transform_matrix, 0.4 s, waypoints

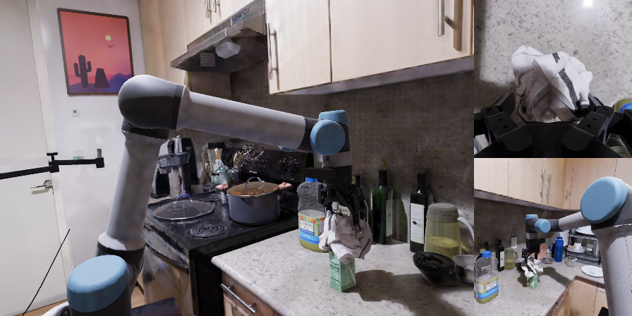R 620 -55 188, 2 -5 -100, -4 100 -5, 85. Camera 30 -668 473, 42 90 -11, 90 -42 -7
matrix: -0.999 -0.045 0.015 0.620 -0.045 0.998 -0.048 -0.055 -0.013 -0.048 -0.999 0.188; gripper: 0.085

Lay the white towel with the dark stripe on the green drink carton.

matrix: -0.999 -0.045 0.011 0.620 -0.045 0.999 -0.016 -0.057 -0.010 -0.017 -1.000 0.185
